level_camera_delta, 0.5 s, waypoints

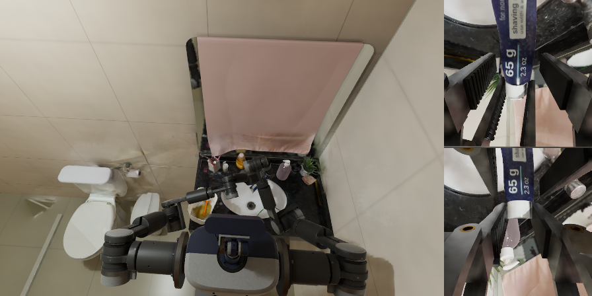R 267 1215 681, 23 91 35, -62 -14 77, 26. L 247 1242 672, 65 65 40, -53 0 85, 49. Camera 1383, 0 82 57, 100 0 0

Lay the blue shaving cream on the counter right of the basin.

R531512489483470500474 L417460498472475492501
